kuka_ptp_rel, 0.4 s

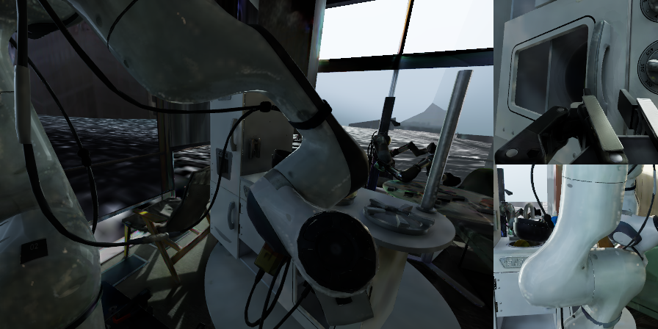R joints -16 -12 -38 -151 81 143 -23, 374 -325 359, 78 7 -62, 61 -23 75, 32. Camera -79 -352 687, 86 46 -24, 48 -88 4

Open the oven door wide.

PTP_REL {A1 0.97, A2 -0.27, A3 -0.89, A4 -0.20, A5 0.23, A6 0.27, A7 0.07}
GRIP(32.0)
